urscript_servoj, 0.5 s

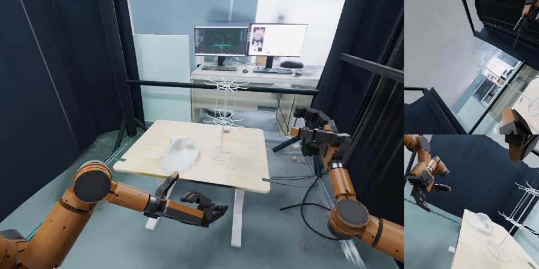R joints 117 -72 56 78 -81 -64 1, 718 -342 312, 30 95 7, -93 27 26, 127, tips -95 -54 163, -162 -188 137, -138 -211 134, -37 -90 43, -19 -109 36. L joints -113 -90 -84 111 -42 -86 -20, 580 37 178, 95 -18 26, -15 -98 -13, 151, tips -93 46 167, -183 208 115, -160 232 111, -37 91 42, -18 109 36. Torso joints 208. Base. Camera 89 1 649, 87 0 -50, 0 -100 0
servoj([2.0382, -1.2546, 0.9808, 1.3643, -1.4063, -1.1245, 0.0158]) # right
rq_move(40) # right
set_thumb([-0.095, -0.054, 0.163]) # right
set_index([-0.162, -0.188, 0.137]) # right
set_middle([-0.138, -0.211, 0.134]) # right
set_ring([-0.037, -0.090, 0.043]) # right
set_little([-0.019, -0.109, 0.036]) # right
servoj([-1.9766, -1.5775, -1.4603, 1.9314, -0.7386, -1.5063, -0.3444]) # left
rq_move(0) # left
set_thumb([-0.093, 0.046, 0.167]) # left
set_index([-0.183, 0.208, 0.115]) # left
set_middle([-0.160, 0.232, 0.111]) # left
set_ring([-0.037, 0.091, 0.042]) # left
set_little([-0.018, 0.109, 0.036]) # left
set_torso([0.208])
set_base([0.000, 0.000, 0.0000])

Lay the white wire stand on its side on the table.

rq_move(41) # right
set_index([-0.161, -0.188, 0.138]) # right
set_middle([-0.138, -0.211, 0.135]) # right
set_ring([-0.037, -0.091, 0.043]) # right
set_little([-0.019, -0.109, 0.035]) # right
set_index([-0.183, 0.208, 0.116]) # left
set_middle([-0.159, 0.231, 0.111]) # left
set_little([-0.018, 0.109, 0.035]) # left
set_base([0.025, -0.007, 0.0155])
